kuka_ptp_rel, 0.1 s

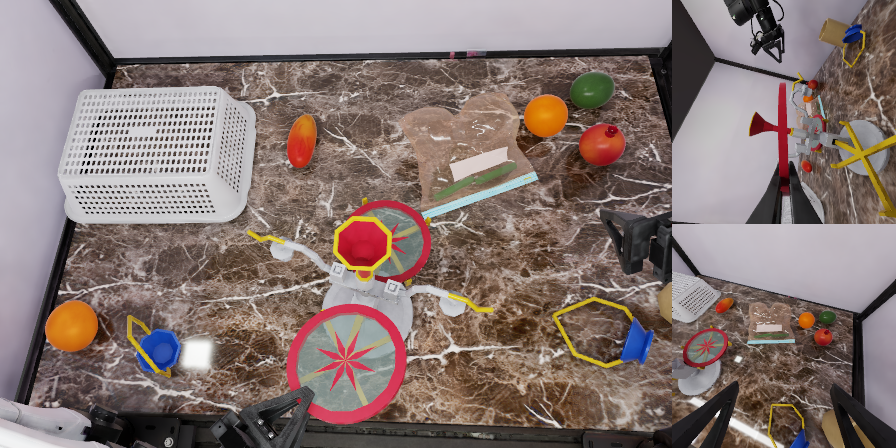R joints 21 51 62 -46 -1 -1, 269 -310 293, 77 27 -58, 33 -94 0, 95. L joints -110 70 26 43 -68 74, 50 77 244, 74 -68 -1, -20 -19 -96, 7. Camera -6 -5 850, 41 8 -91, 4 -100 -7

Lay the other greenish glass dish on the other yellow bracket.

R: GRIP(95.2)
L: PTP_REL {A1 0.82, A2 3.38, A3 -1.01, A4 1.51, A5 0.00, A6 0.64}
L: GRIP(0.0)
